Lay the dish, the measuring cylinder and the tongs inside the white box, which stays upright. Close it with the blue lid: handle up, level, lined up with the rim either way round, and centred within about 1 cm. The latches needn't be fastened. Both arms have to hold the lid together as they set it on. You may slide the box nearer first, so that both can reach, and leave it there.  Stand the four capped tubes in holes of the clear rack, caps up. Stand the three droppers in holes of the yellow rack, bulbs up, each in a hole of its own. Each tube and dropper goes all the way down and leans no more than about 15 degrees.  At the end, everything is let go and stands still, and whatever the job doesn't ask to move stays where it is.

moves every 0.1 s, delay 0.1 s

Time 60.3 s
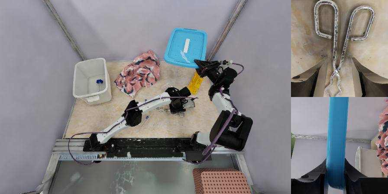C561 R570630381458493591499600507017 L549711336535594502503500400040

L500498502
L498498501
L498498501
L498498501
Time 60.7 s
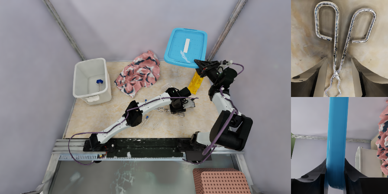C561 R570630381458493591499600507017 L550711337535594502504500400040

L498498501
L499498501
L500498501
L500498501
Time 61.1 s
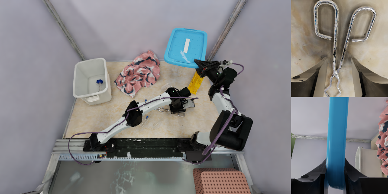C561 R570630381458493591499600507017 L549711336534594502504500400040

L500498501
L500498501
L501498501
L501498501
L501498501501501499460
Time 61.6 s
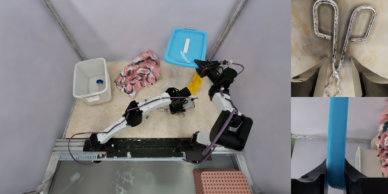C561 R570630381458493591499600507017 L549711336534594501504500400040

L501498501501501499460
L501498501501501499474
L500499501501500499490
L500499501501500499490
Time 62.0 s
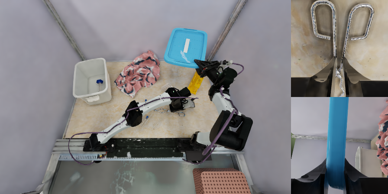C561 R570630381458493591499600507017 L549711336534594501504500400011

L501499500501500500490
L499495500
L497490501
L493480501
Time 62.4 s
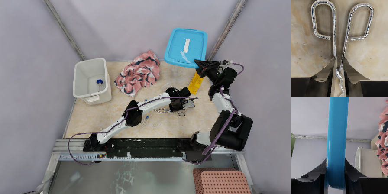C561 R570630381458493591499600507017 L549711336535594502504501400011

L488469501
L476459507501498502490
L466451514501496503490
L448443525503492505490
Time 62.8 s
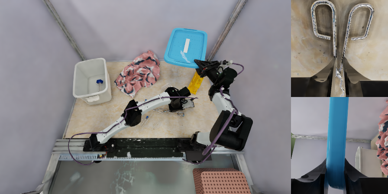C561 R570630381458493591499600507017 L546708336532595502504500400011

L433441534504488507490
L419443536505486510490
L416444536506486510490
L416446533507486510490
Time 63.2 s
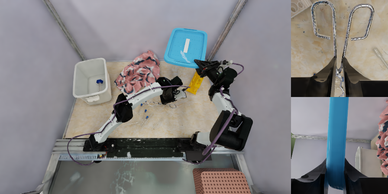C561 R570630381458493591499600507017 L528693346526596508516504401011

L416449530508487509490
L415451529509487509490
L414451530510487508490
L414451532512487507490
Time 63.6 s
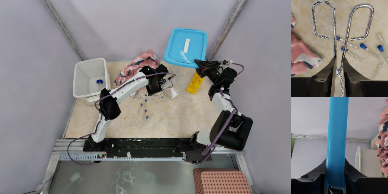C561 R570630381458493591499600507017 L504678356517597519530513406011

L413453532512487506490
L413455531513487505490
L414456532513487503490
L416459537516487499490
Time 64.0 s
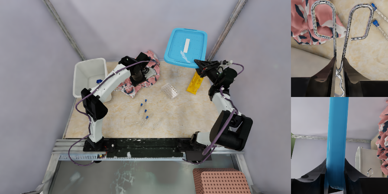C561 R570630381458493591499600507017 L478665367510594532544525414011

L420460544520487495490
L421463551525488491490
L424462557529488487490
L425465559533486483490
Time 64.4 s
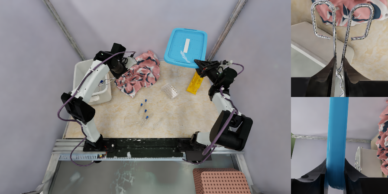C561 R570630381458493591499600507017 L450655378506587548559536428011

L426466560536484480490
L428482547533479476490
L431494535530476472490
L436515524522473470490
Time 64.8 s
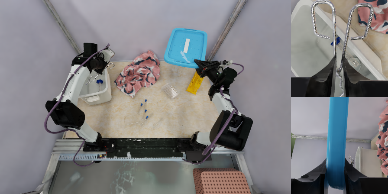C561 R570630381458493591499600507017 L422653389503572569579541454011

L439527519516471470490
L448539521505471473490
L454550523496472476490
L464561524488475479490
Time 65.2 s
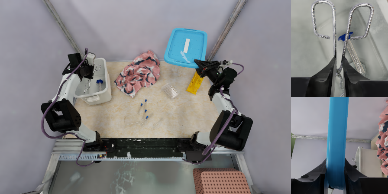C561 R570630381458493591499600507017 L400666390496567574596522484011

L471567521482476481490
L479552515486480485490
L485540511490484489490
L491529506496489494490
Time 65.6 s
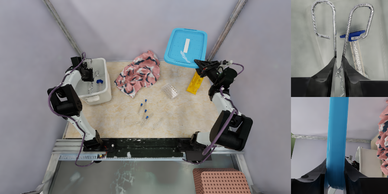C561 R570630381458493591499600507017 L392689394495581558600505502011

L493524507500493496490
L495516508502495498490
L495513508503496499490
L496512506502497499490
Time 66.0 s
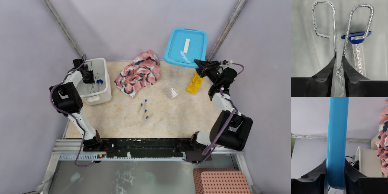C561 R570630381458493591499600507017 L391695394495583555600502507011

L496510505501497499490
L496508505501497499490
L496507504501497499490
L496507504501497499490
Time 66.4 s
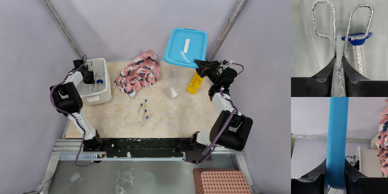C561 R570630381458493591499600507017 L391696395494583556600502508011

L496507504501497499490
L497507503
L497505501
L498502500
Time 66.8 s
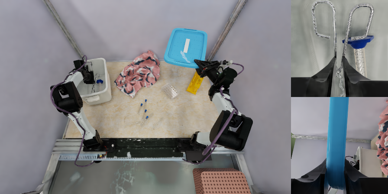C561 R570630381458493591499600507017 L390698395494583556600501510011

hold
hold
hold
hold
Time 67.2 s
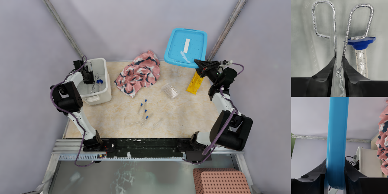C561 R570630381458493591499600507017 L389698396493582556599501511011

hold
L501499500500501500522
L501499500500501500522
L501499500500501500520
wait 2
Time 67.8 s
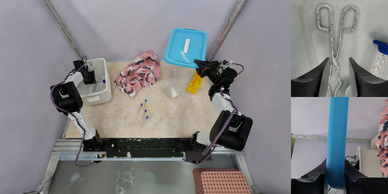C561 R570630381458493591499600507017 L389698396493582557599501511031

hold
hold
R491502499500498500490 L501495499
R482503499499497500490 L501490499
R459505497499494500490 L502476499500498498500
